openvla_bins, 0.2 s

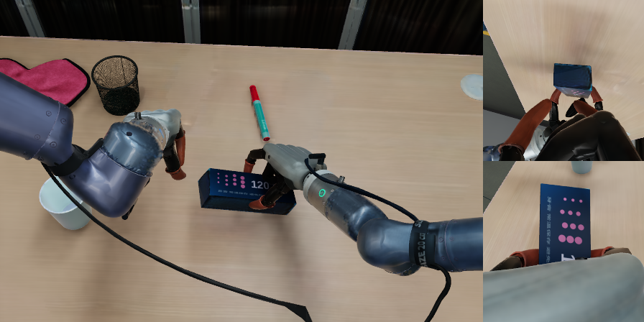R 19 51 873, -76 49 43, -17 -78 60, 52, tips -7 92 124, -17 135 144, -21 86 87, -36 86 75, -51 88 65. L -96 13 791, 54 58 60, -7 -68 73, 22, tips 24 93 113, 46 115 135, 40 78 83, 51 81 67, 66 79 55. Camera 861, 2 -54 -84

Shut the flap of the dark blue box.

128 133 137 138 150 115 125 128 128 128 128 128 128 128 128 128 128 128 128 128 128 128 111 128 125 128 128 128 47 128 128 128 128 128 128 128 128 128 128 128 128 128 128 128
